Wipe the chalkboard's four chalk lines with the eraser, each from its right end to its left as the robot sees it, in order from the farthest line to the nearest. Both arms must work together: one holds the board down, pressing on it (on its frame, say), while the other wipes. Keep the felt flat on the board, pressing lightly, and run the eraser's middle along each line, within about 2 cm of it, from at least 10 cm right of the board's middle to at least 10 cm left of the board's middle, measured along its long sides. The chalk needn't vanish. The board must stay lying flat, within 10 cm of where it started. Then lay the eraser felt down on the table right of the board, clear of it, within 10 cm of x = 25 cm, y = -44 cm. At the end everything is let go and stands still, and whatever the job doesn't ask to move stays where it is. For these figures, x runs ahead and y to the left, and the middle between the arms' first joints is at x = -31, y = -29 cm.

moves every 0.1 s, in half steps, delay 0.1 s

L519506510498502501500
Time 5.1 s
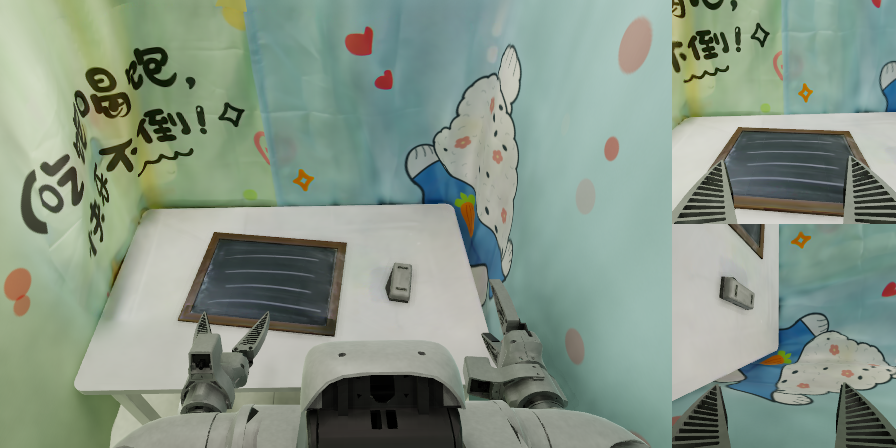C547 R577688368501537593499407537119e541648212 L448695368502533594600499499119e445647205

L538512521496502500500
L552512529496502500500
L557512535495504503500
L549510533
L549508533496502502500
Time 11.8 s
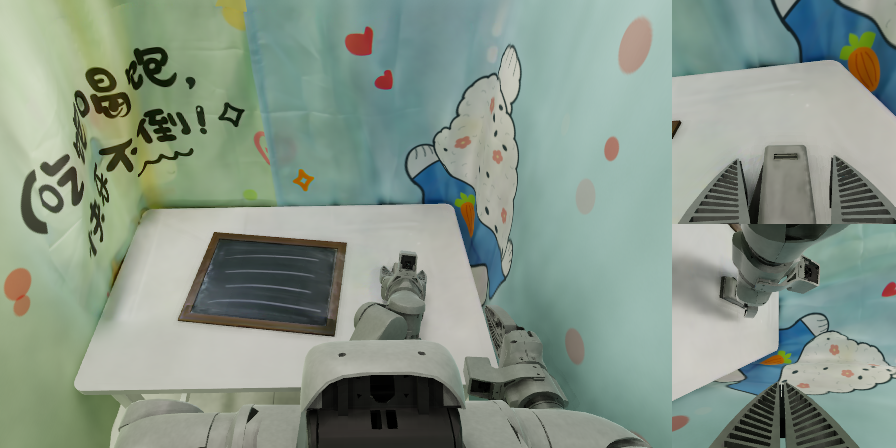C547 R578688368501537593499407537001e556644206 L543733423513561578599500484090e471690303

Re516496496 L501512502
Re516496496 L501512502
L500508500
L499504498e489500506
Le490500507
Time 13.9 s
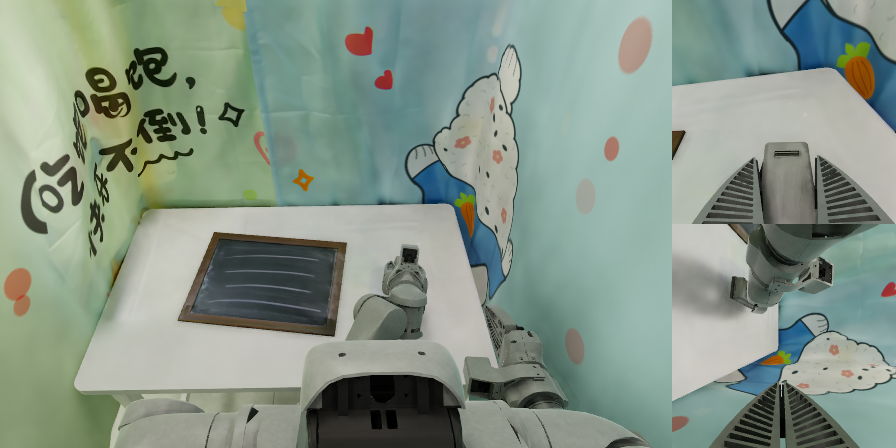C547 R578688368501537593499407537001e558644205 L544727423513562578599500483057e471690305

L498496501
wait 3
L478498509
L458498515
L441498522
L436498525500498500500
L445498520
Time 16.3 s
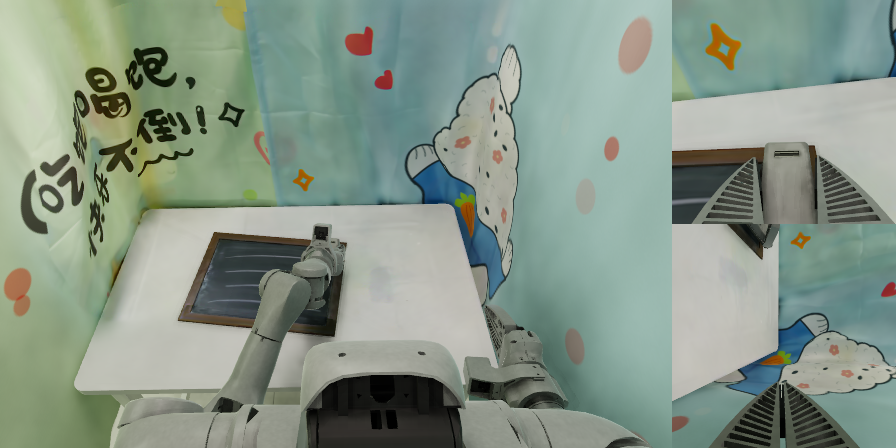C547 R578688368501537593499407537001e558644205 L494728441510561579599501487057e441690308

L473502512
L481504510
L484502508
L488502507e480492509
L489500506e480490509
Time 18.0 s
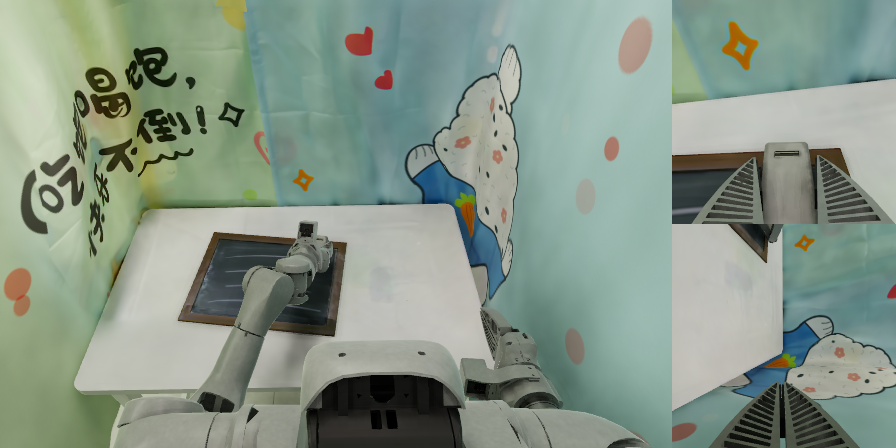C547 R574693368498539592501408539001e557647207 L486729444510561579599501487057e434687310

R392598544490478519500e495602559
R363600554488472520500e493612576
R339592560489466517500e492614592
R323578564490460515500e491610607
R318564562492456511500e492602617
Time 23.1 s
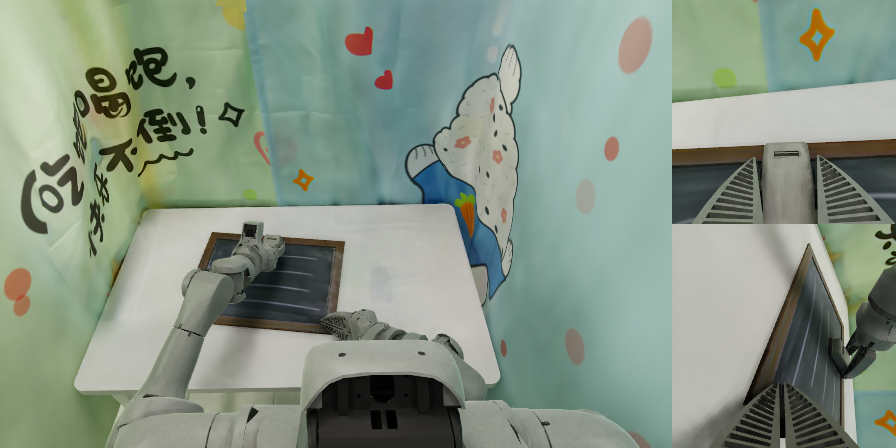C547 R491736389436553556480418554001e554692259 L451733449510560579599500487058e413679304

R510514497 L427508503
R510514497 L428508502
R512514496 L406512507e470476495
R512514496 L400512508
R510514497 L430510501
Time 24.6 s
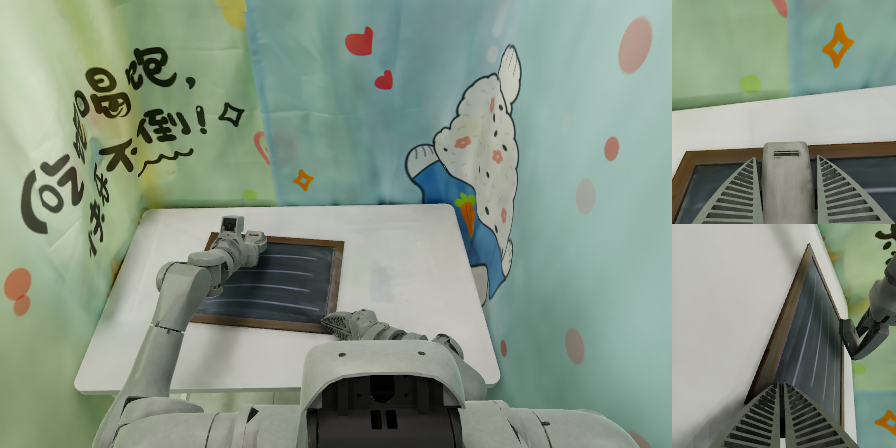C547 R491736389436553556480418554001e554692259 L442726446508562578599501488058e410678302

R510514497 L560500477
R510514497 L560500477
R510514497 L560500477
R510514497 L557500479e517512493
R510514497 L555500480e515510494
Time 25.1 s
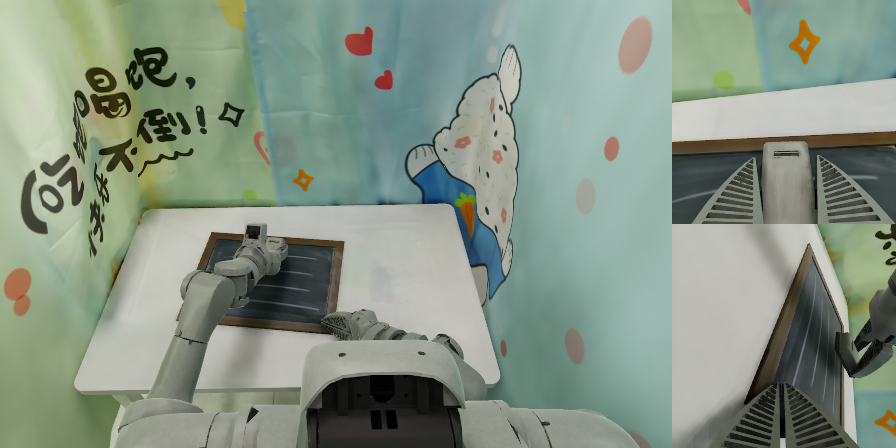C547 R491736389436553556480418554001e554692259 L457727440509562578599501488058e417683300

R510514497 L553496481
R510514497 L558496481
R510514497 L558498476
R510514497 L553496476
R510514497 L532498488
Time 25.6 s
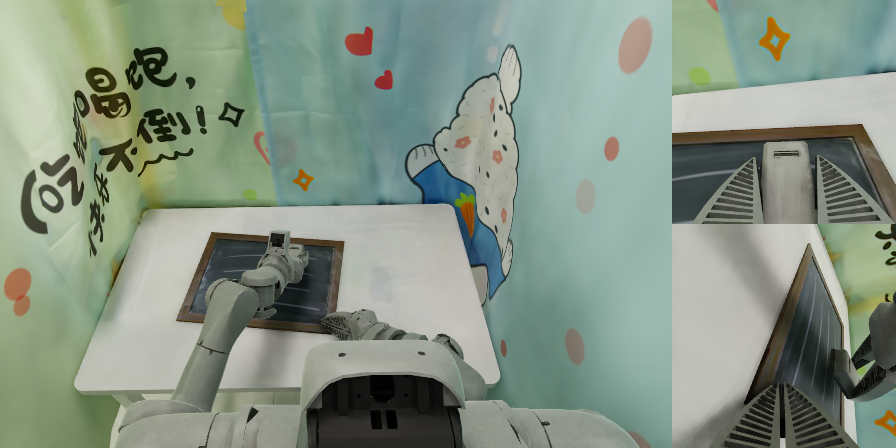C547 R491736389436553556480418554001e554692259 L471727434509562578599501488058e422686299

R510514497 L528498490e502500499
R510514497 L527498488e500500500
R510514497 L528496490
R510514497 L517494498
R510512497 L517498498
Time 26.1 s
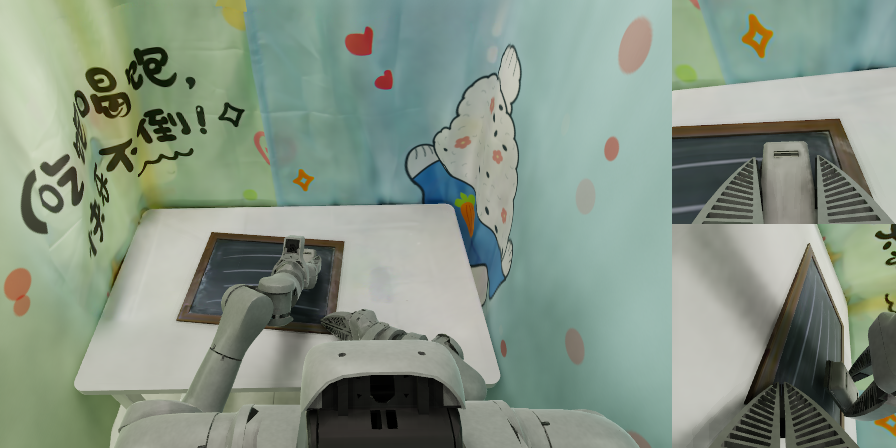C547 R491736389436553556480418554001e554692259 L479728431509562578599501488058e425688299

R510512497 L514500497
R510514497 L514502497
R510514497 L509504500
R510514497 L508504502e493496504
R510514497 L508502502e494496506
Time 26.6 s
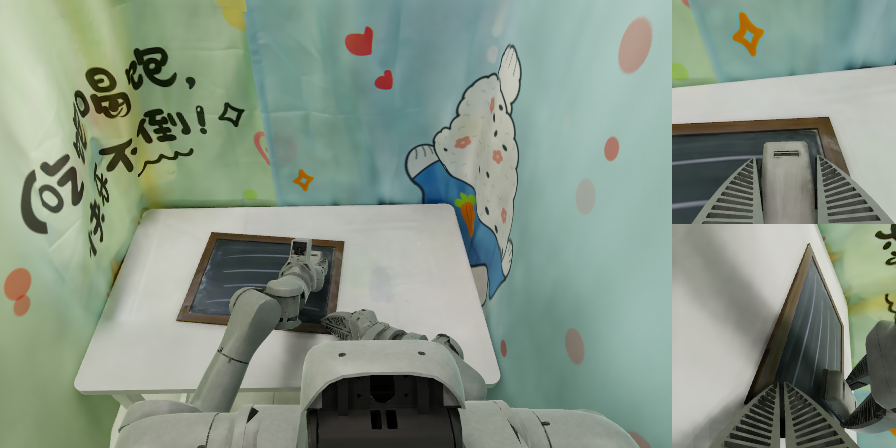C547 R491736389436553556480418554001e554692259 L483729430509562578599500488058e427689299

R510512497 L505498504
R510514497 L506500503
R510514497 L506500506
R510514497 L501496506
R510512497 L498494505
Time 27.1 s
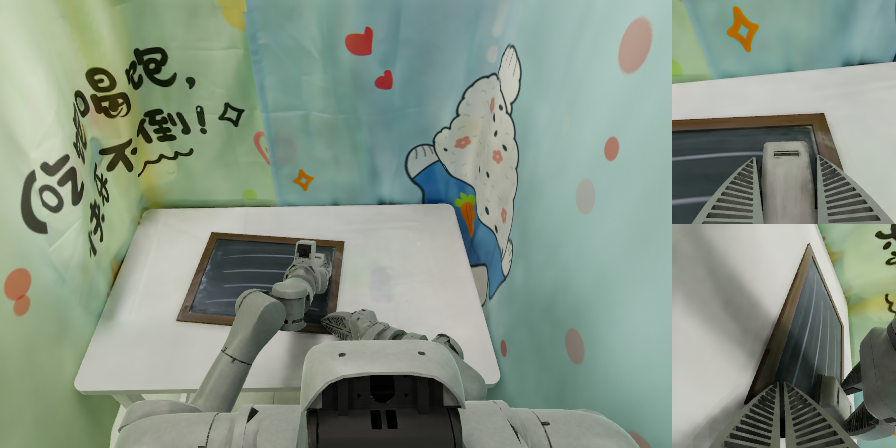C547 R491736389436553556480418554001e554692259 L485731430509562578599500488058e427688300

R510514497 L498496508
R510514497 L498498510
R510512497 L500500500
R510514497 L500500500
R510514497
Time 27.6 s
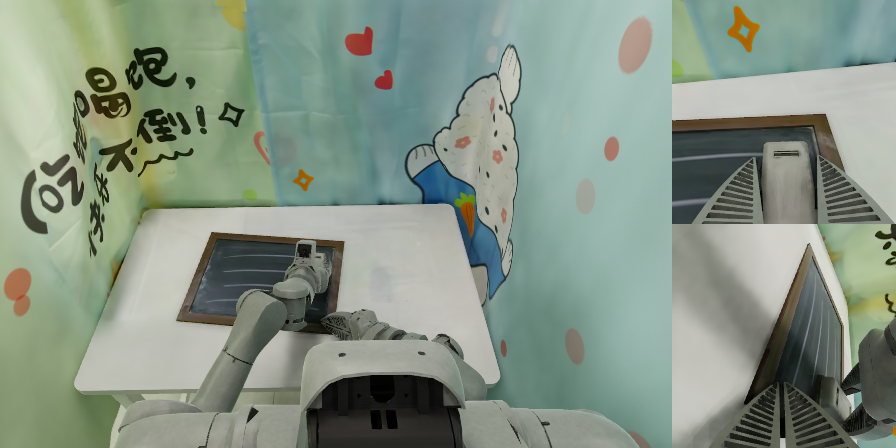C547 R491736389436553556480418554001e554692259 L485731430509562578599501488058e427688300

R510514497
R510514497
R510512497
R510512497
R510514497
R510514497
R510514497
R510514497
R510512497
R510514497 L496504500
R510514497 L492510502498498501500
R510512497 L490516503
R510514497 L489516506
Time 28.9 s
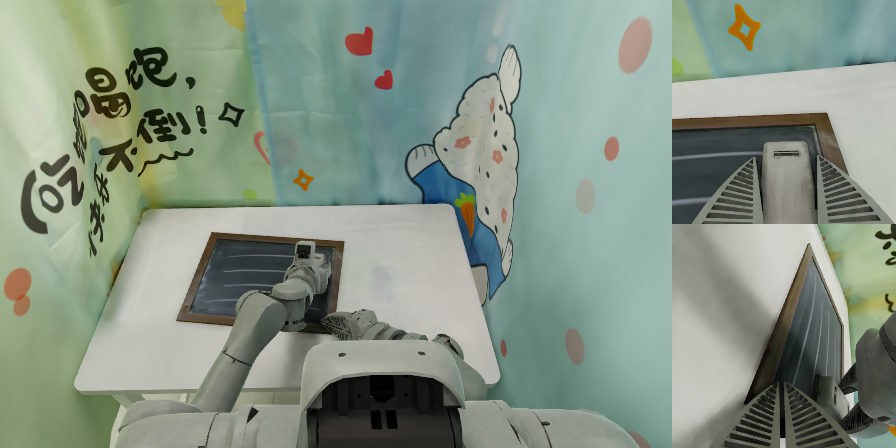C547 R491736389436553556480418554001e554692259 L484733431509562578599501488058e426688300

R510514497 L478510509
R510512497 L466506509
R510514497 L445506507
R510514497 L437506504
R510512497 L434506503
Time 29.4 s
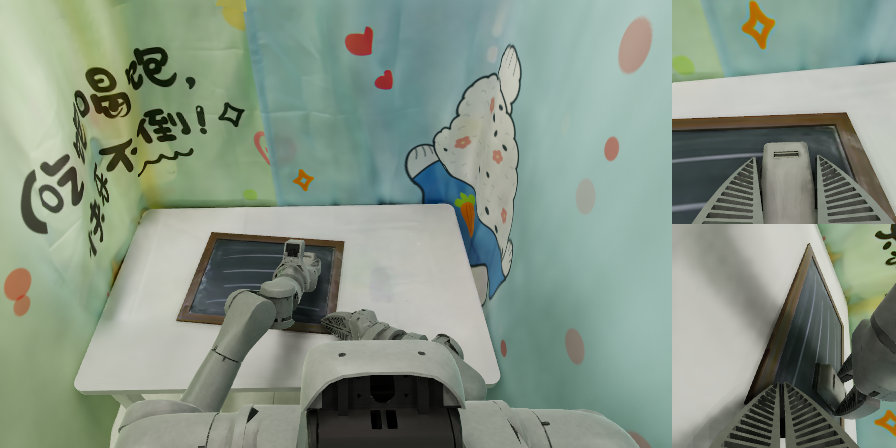C547 R491736389436553556480418554001e554692259 L476734433508562578599501489057e422686299

R510512497 L436506502
R510514497 L435506501
R510514497 L433506502
R510512497 L434508503
R510514497 L435510505
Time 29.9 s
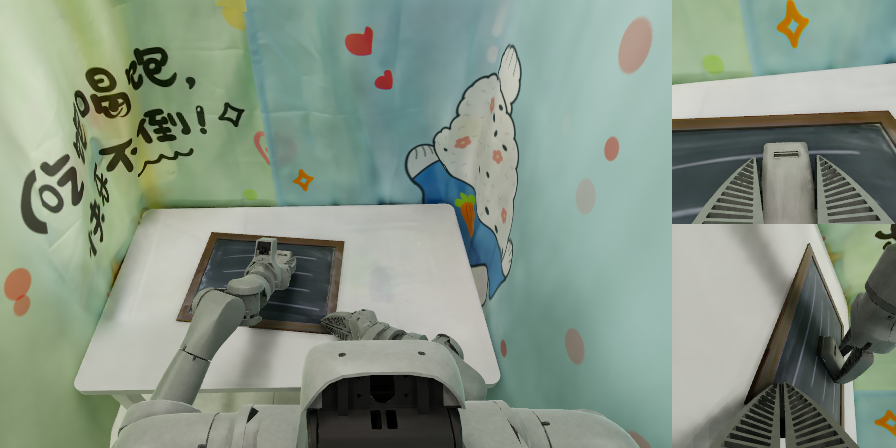C547 R491736389436553556480418554001e554692259 L460733435508562578599501489057e413681296

R510514497 L434512503e475486484
R510512497 L432512500e476486481
R510514497 L433514497
R510514497 L429514494
R510514497 L426512492
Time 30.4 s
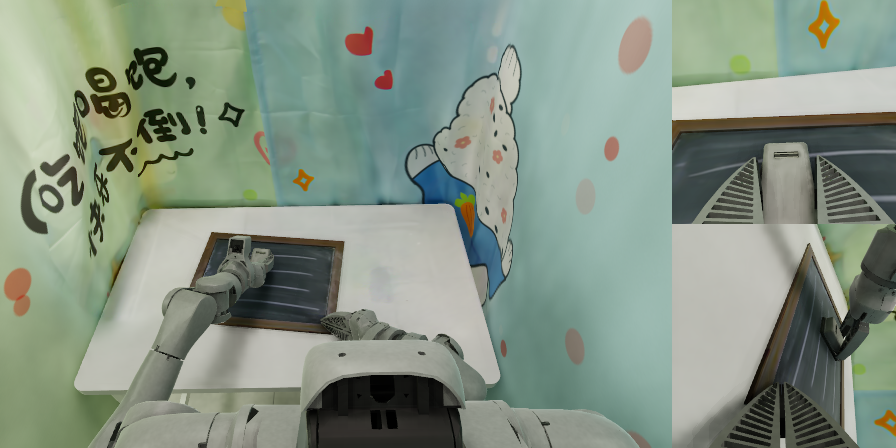C547 R491736389436553556480418554001e554692259 L444733436509561579599500488057e406677293

R510514497 L426512489
R510512497 L429514490
R510514497 L430516492
R510514497 L428518493
R510514497 L426518489
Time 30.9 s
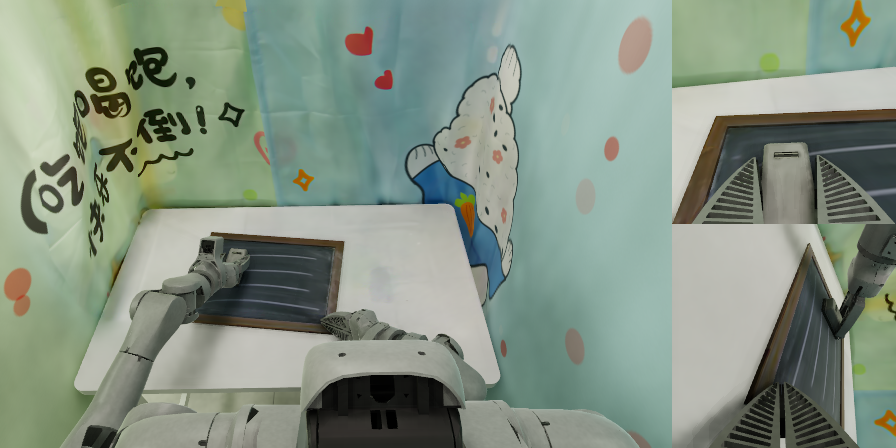C547 R491736389436553556480418554001e554692259 L428733436509561579599500488057e399671289

R510514497 L459508486
R510514497 L494498489
R510512497 L544474486
R510512497 L580448485
R510514497 L581460487
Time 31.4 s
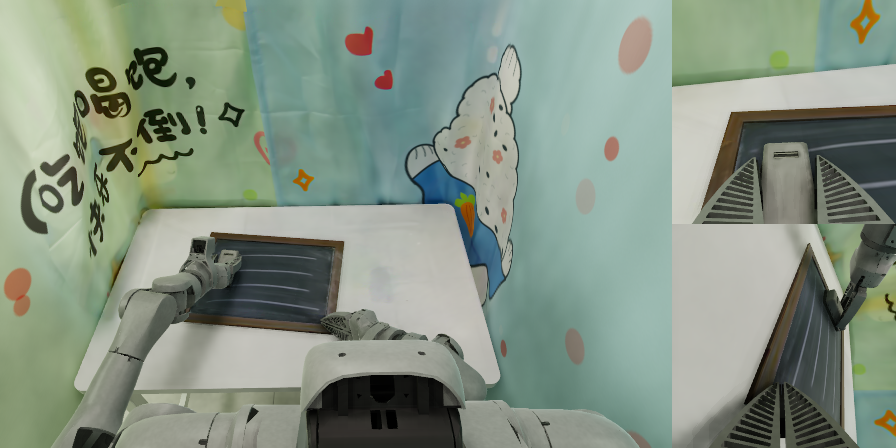C547 R491736389436553556480418554001e554692259 L426730434508562578599501489057e398670288

R510514497 L565486486
R510512497 L558500481
R510512497 L559502478
R510514497 L559506480
R510514497 L559504478
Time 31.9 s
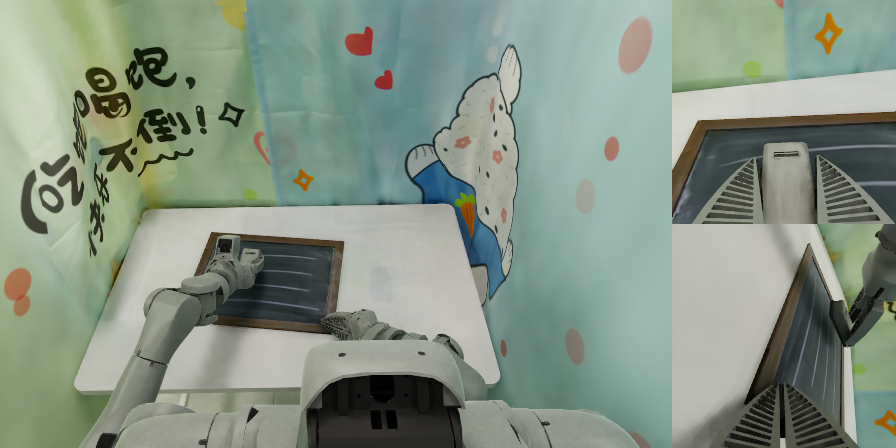C547 R491736389436553556480418554001e554692259 L442727430508562578599502489057e404676288

R510512497 L558500476
R510512497 L559502478
R510514497 L559504480
R510514497 L557502479
R510512497 L554502478
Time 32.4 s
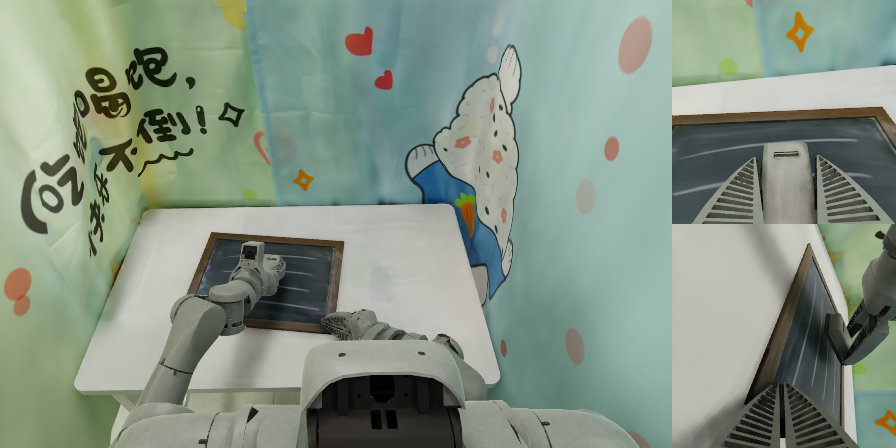C547 R491736389436553556480418554001e554692259 L457727425508562578599501489057e411682288

R510512497 L553502481
R510514497 L555502480
R510514497 L553498476e519512501
R510512497 L549498477e516510501
R510512497 L539500484
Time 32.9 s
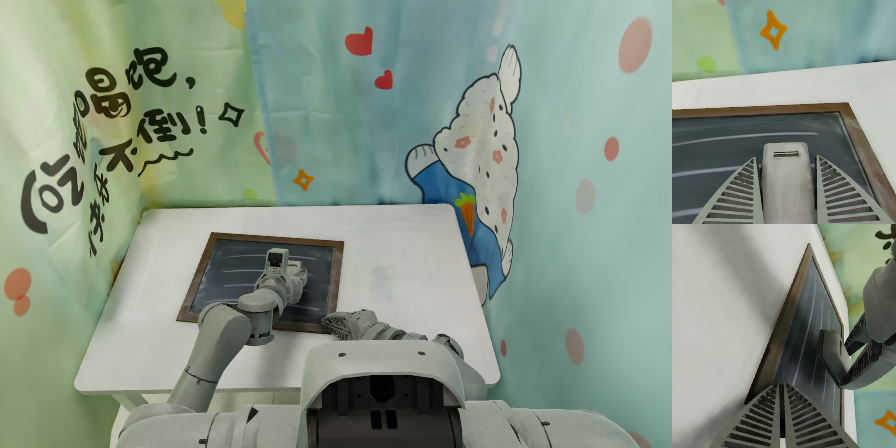C547 R491736389436553556480418554001e554692259 L471727420508562578599501489057e417686288

R510514497 L532502488
R510514497 L517500493
R510512497 L515502494
R510512497 L513506495
R510514497 L513506495
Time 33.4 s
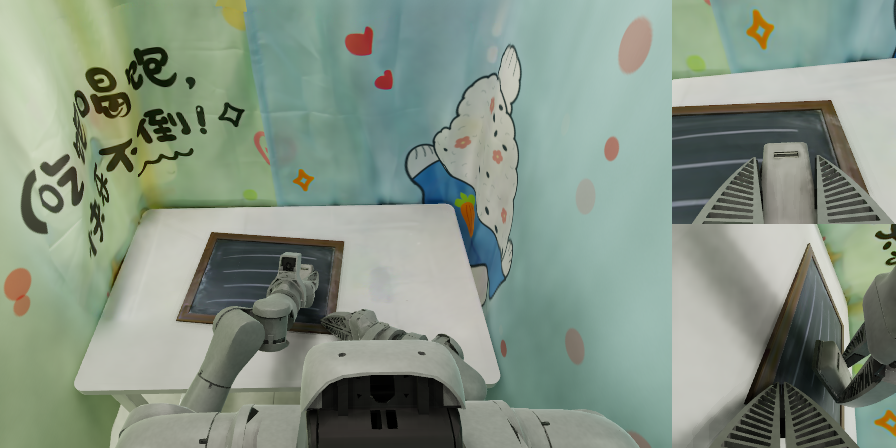C547 R491736389436553556480418554001e554692259 L478727417508562578599501488057e421688288

R510514497 L510508497
R510512497 L508508498
R510512497 L506508499
R510514497 L507508501
R510514497 L507508501
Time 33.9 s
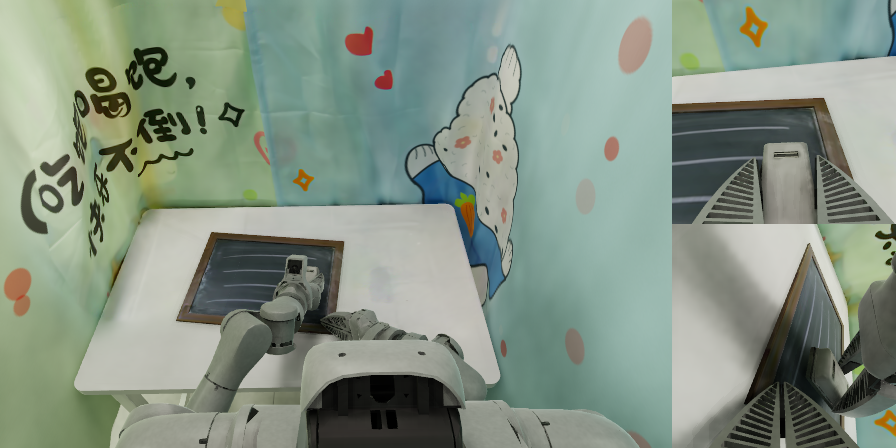C547 R491736389436553556480418554001e554692259 L481729417509562578599501488057e422689289

R510512497 L504504503
R510512497 L500502504e512506496
R510514497498502496505 L498502505e512506496
R510514497 L503506501
R510514497 L499508503
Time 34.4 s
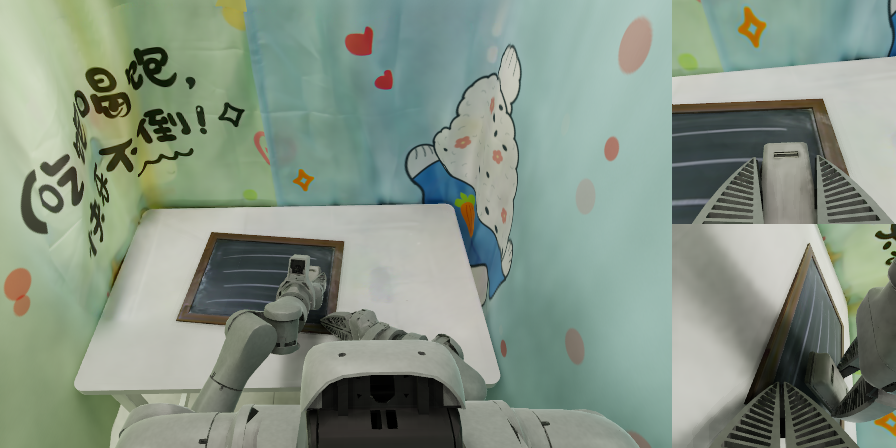C547 R491736389436553556480418554001e554692259 L482729418508562578599501489057e424689289

R510512497498502496505 L500500500
R510512497498502496505 L500500500
R510514497499502498505
R507514496499502498505
R507512496496500497505
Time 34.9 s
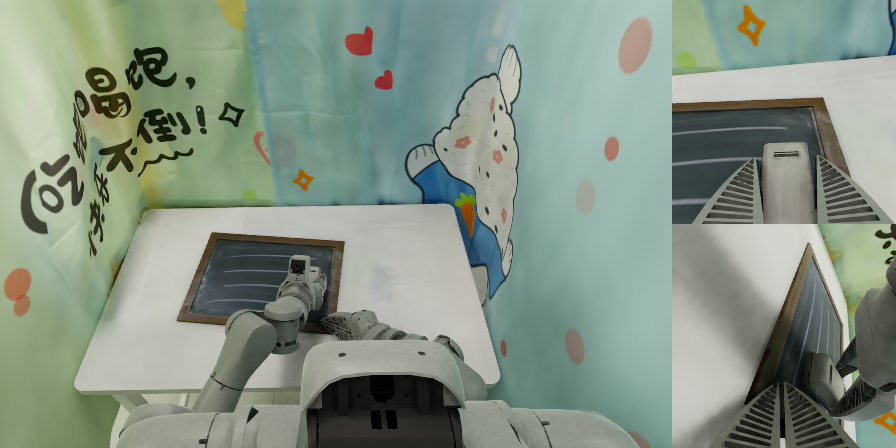C547 R492736389436552556480418554001e554692258 L482730418508562578599501489057e425690289

R507512496496500497505
R508512498498500496505
R508512498498502496505
R508512498498502496506
R508512498498500496506
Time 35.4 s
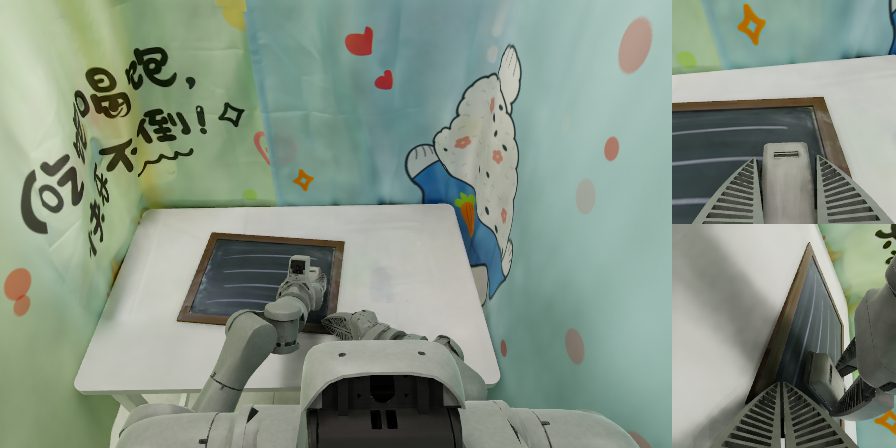C547 R492736389436553556480418554000e554692258 L482730418508562578599501489057e425690289

R508512498498500496506
R508512498498500496506
R508512498499500498506
R508512498499502498506
R508512498496502497506
R508512498496502497506
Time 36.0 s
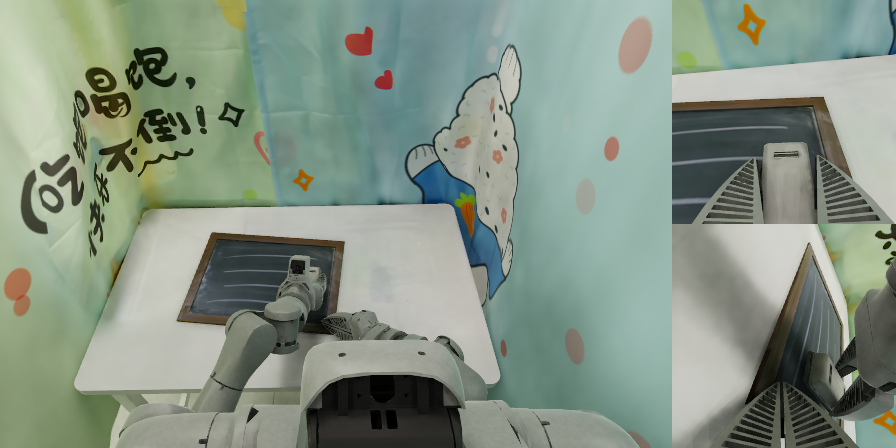C547 R492736389436553556480418554000e555692258 L482730418508562578599501489057e424689289

R508512498498500496506 L501510497
R508512498498500496506 L501522497
R508512498498500496506 L503526496
R506512499498500496506 L501522497
R506512499496500497506 L487514505
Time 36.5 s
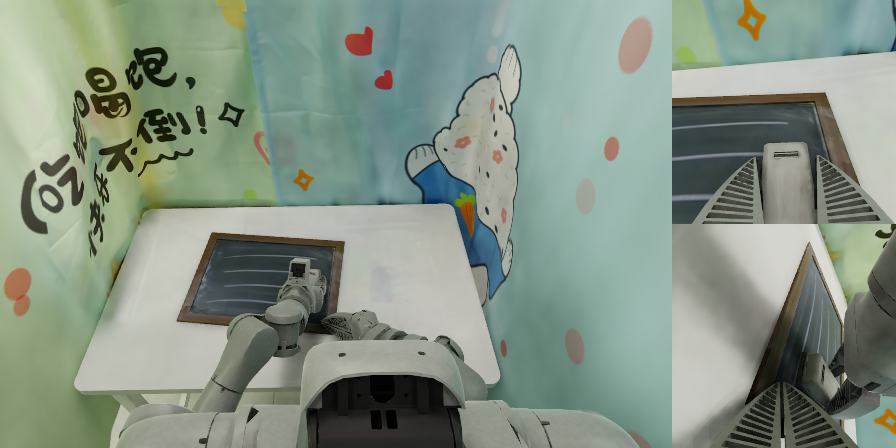C547 R492736389436553556480418554000e554692258 L482733418508562578599501489057e423689288

R508512498496502497506 L472510510
R508512498499502498506 L451508510
R507512496499502498506 L436510511e466484486
R507512496498500496506 L423510513
R507512496498500496506 L441510504
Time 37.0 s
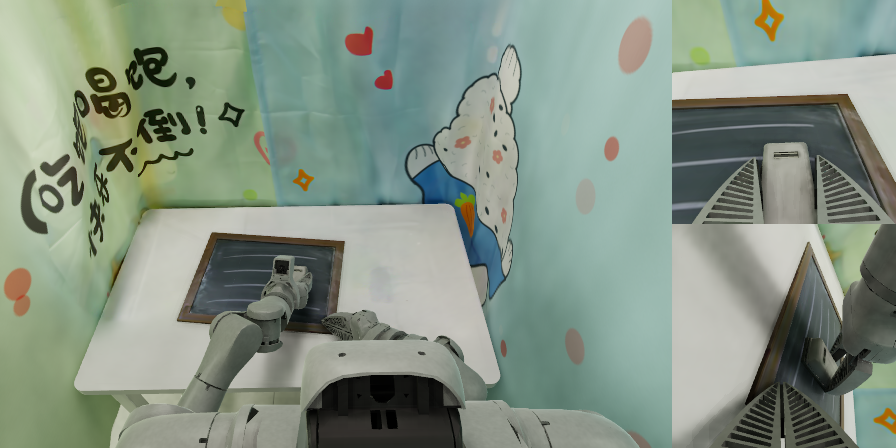C547 R492736389436553556480418554000e554692258 L471733421508562578599501489057e418686287

R507512496496500497506 L438512506
R505512497496500497506 L438514506
R506512499498500496506 L435516505
R506512499498500496506 L433514502
R506512499498500496506 L434516499
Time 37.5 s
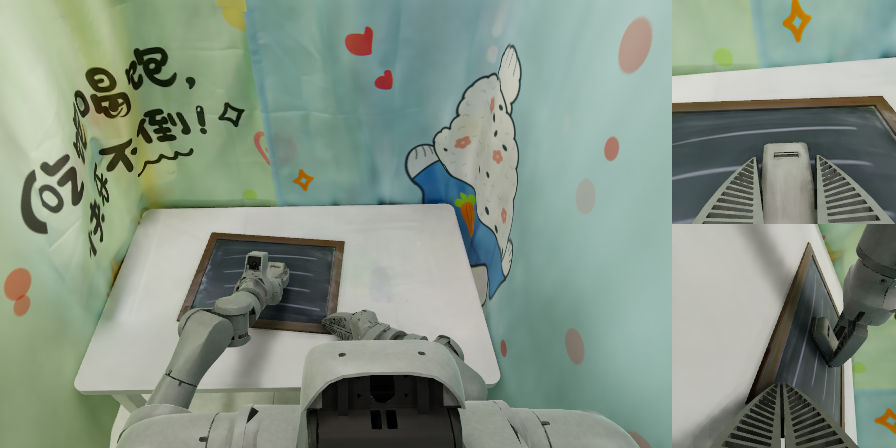C547 R492736389436553556480418554000e554692258 L456733425509561579599500489057e410681285

R508512498498500496506 L434516494
R507512496498500496506 L432518495
R505512497498500496506 L433518493
R506512499499500498506 L431516489
R508512498499502498506 L432516486
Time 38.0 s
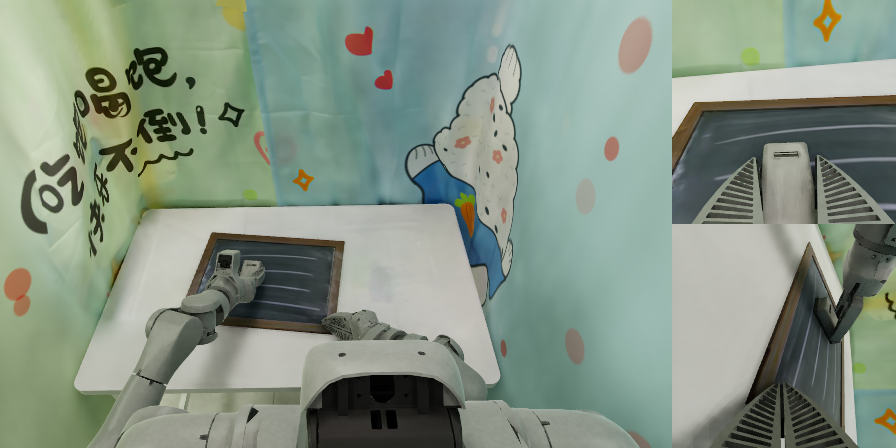C547 R492736389436553556480418554000e554692258 L439733426508561579599500489057e402675281

R507512496498502496506 L433518484e483482477
R507512496498500496506 L434518483e485482476
R508512498496500497506 L433518481
R508512498496500497506 L423520478e475470475
R508512498498500496506 L449510481
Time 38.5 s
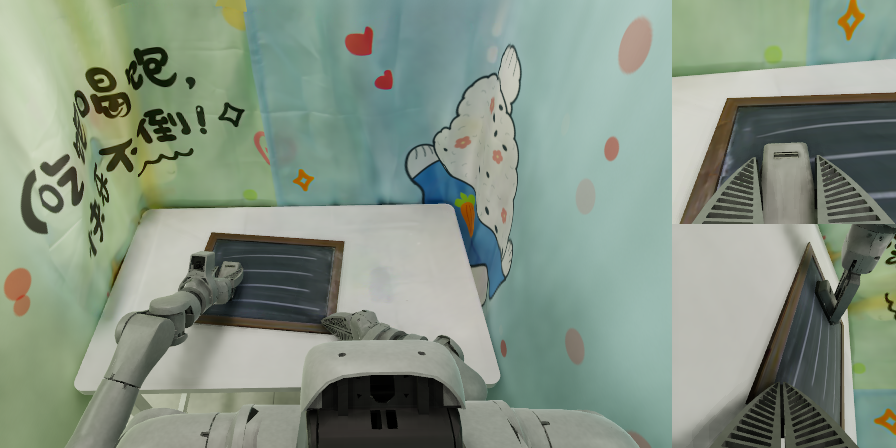C547 R492736389436553556480418554000e554692258 L424733424509561579599500489057e398670277

R508512498498502496506 L506498486
R508512498499502498506 L550474483
R508512498499502498506 L581450487
R508512498498500496506 L584462487
R508512498498500496506 L569488486
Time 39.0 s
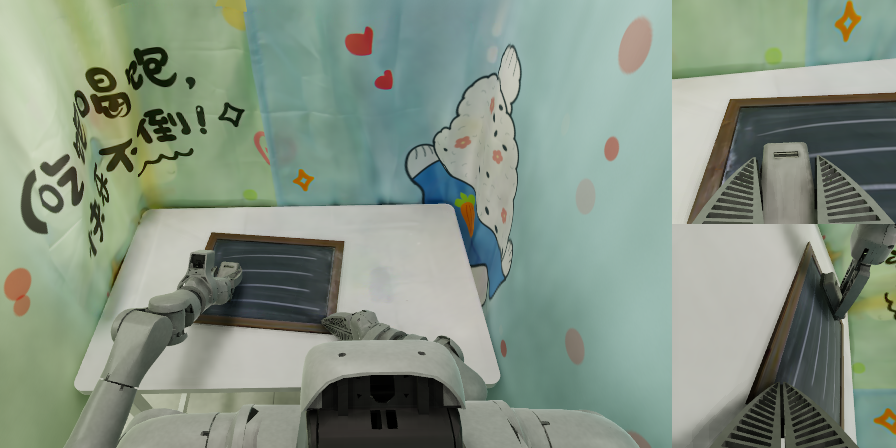C547 R492736389436553556480418554000e554692258 L429728421507562578599501490057e399671276

R508512498496500497506 L560502482
R508512498496500497506 L561500479
R506512499498500496506 L561500479
R506512499499502498506 L561502479
R506512499499502498506 L559504480
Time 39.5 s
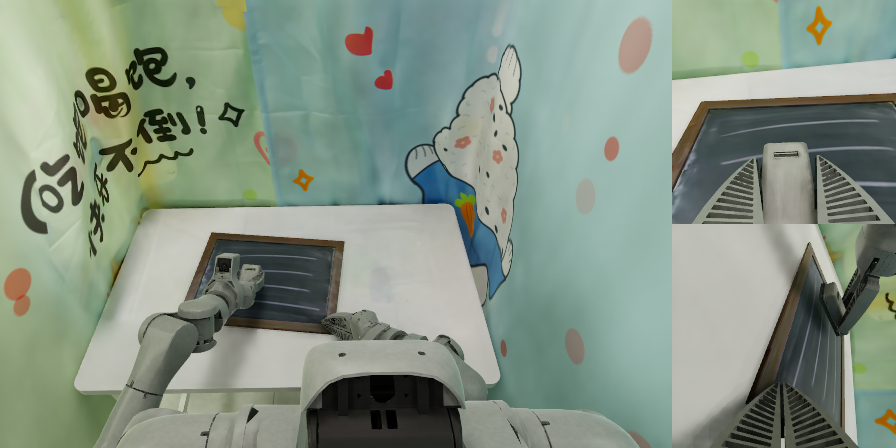C547 R492736389436553556480418554000e554692258 L444727417507562578599501489057e404677276

R507512496498500496506 L559502480
R507512496498500496506 L557500479
R505512497496500497506 L557500479
R505512497496500497506 L556500482
R507512496498500496506 L556500482e517512507
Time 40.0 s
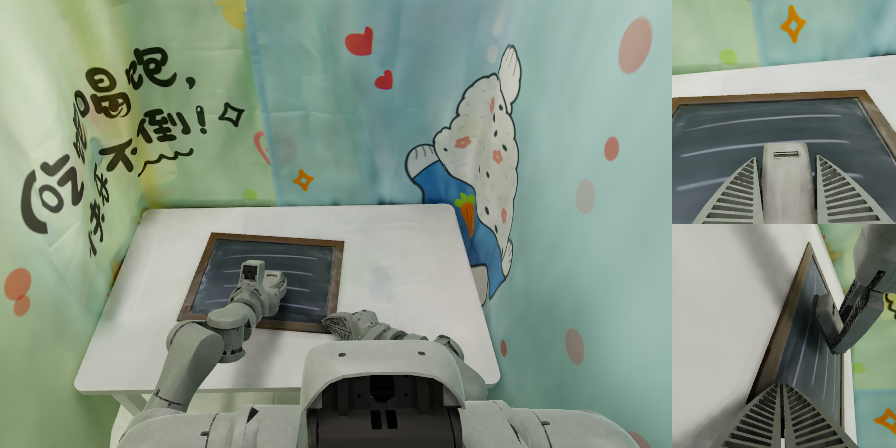C547 R492736389436553556480418554000e554692258 L459728412508562578599501489057e411682276

R507512496499500498506 L556498482e515510508
R505512497499502498506 L554494483
R505512497498502496506 L535496493
R507512496496500497506 L528498494
R507512496496500497506 L529498487
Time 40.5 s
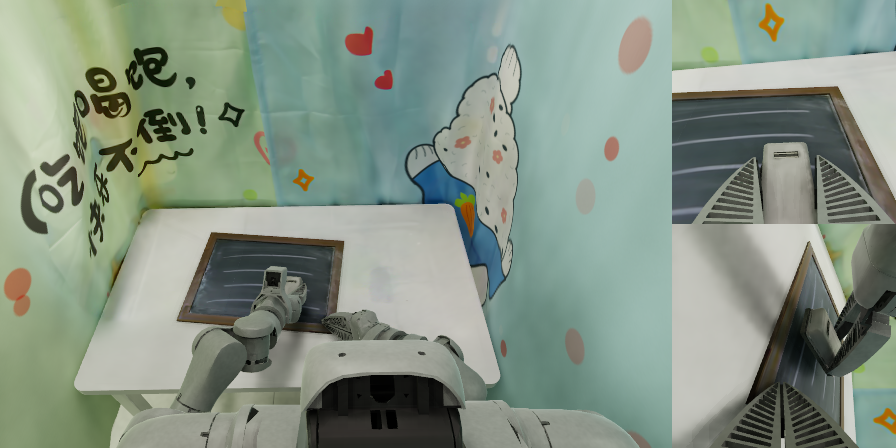C547 R492736389436553556480418554000e554692258 L470728408508562578599501489057e415685277

R507512496498500496506 L534496487
R507512496498500496506 L520500494
R506512499498500496506 L516504496
R506512499498500496506 L515504494
R507512496498500496506 L517504493
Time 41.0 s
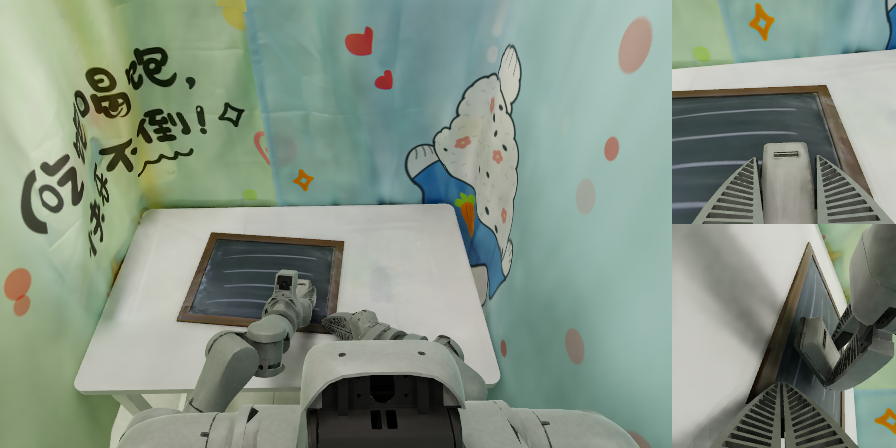C547 R492736389436553556480418554000e554692258 L476728406508562578599501489057e419687277

R507512496498500496506 L512504498
R506512499498500496506 L511506499
R506512499498500496506 L509506500
R507512496498500496506 L509504500e518508495
R507512496499500498506 L510504502e520510494
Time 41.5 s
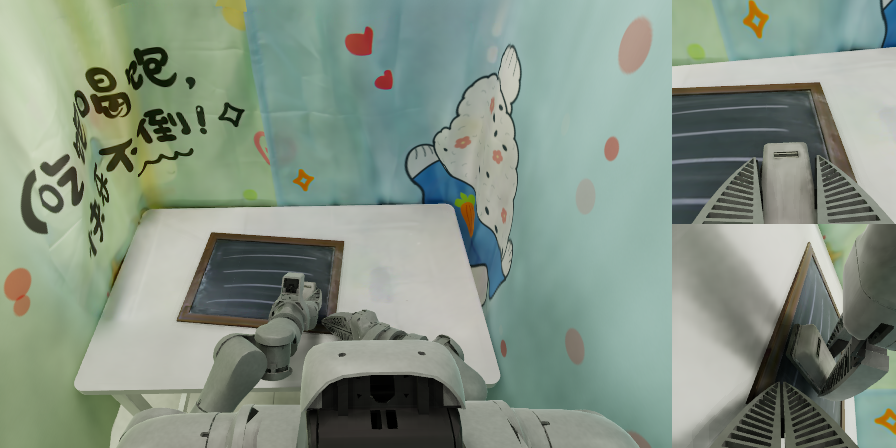C547 R492736389436553556480418554000e554692258 L479729405508562578599501489057e420688277

R505512497499500498506 L514508497
R506512499498502496506 L508506498
R507512496498502496506 L504504503
R507512496496502497506 L505506504
R507512496496500497506 L503504505
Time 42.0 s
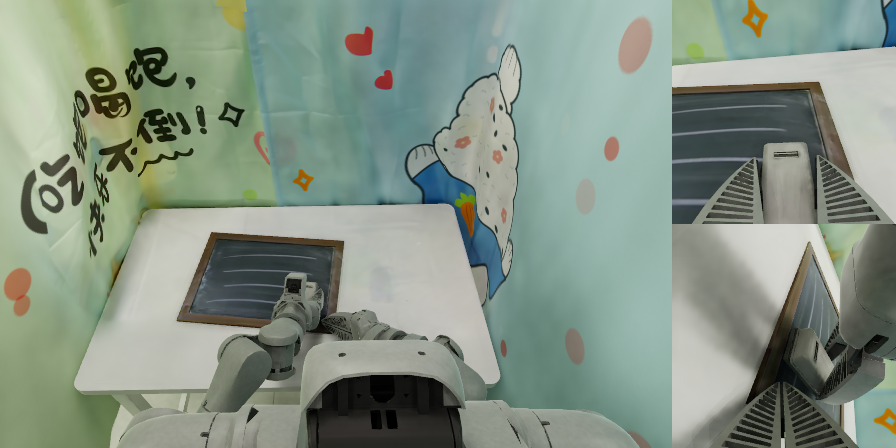C547 R492736389437553556480418554000e554692258 L480730406508562578599501489057e423689277

R507512496497500499506 L500500500
R507512496499500498506 L500500500
R507512496498500496506
R507512496498500496506
R505512497498500496506
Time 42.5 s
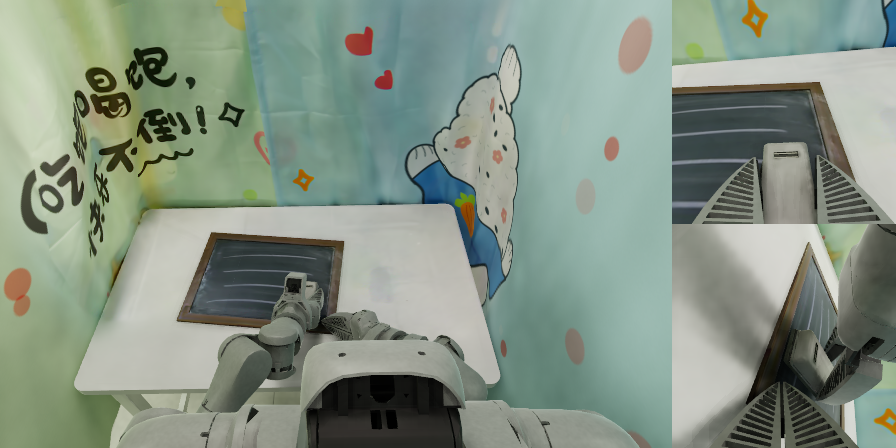C547 R492736389436553556480418554000e554692258 L480731406508562578599501489057e422689277

R505512497498500496506
R507512496498500496506
R508512498498500496506
R505512497498500496506
R505512497498500496506
R507512496498500496506
R507512496498500496506
R505512497498500496506 L500504496
R505512497498500496506 L500512491
R508512498498500496506 L500516491
R508512498498500496506 L501516493
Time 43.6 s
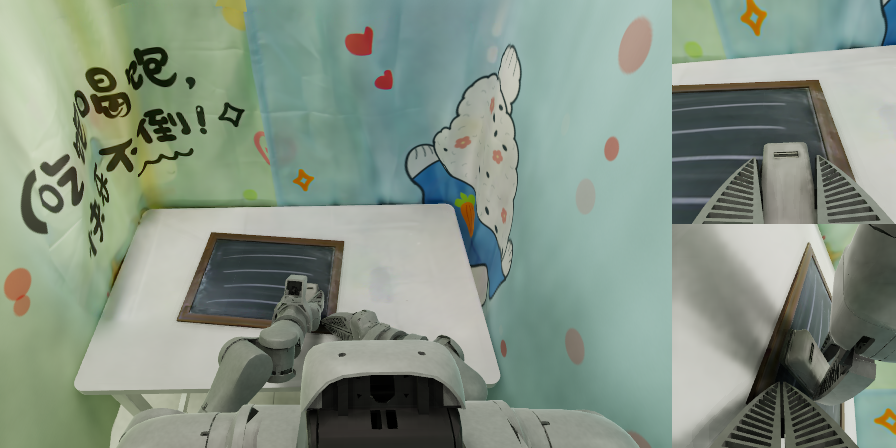C547 R492736389436553556480418554000e554692258 L481732405508562578599501489057e422689276

R505512497498500496506 L490510498e502500492
R505512497498502496506 L479508502e498498492
R505512497498502496506 L454506504
R507512496496500497506 L439504505
R507512496497500499506 L435504501
